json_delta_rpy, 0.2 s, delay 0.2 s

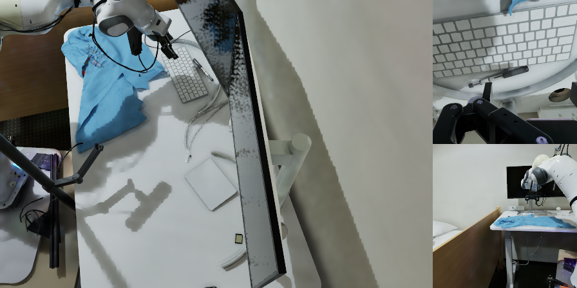R 676 441 131, 36 20 -91, -32 94 8, 88. Camera 897 -507 1156, -3 46 -89, 100 5 -1

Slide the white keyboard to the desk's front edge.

{"arm": {"position": {"x": 19.9, "y": -16.5, "z": -8.8}, "rotation": {"roll": 1.6, "pitch": -1.1, "yaw": -1.8}, "grip": 0.70}}
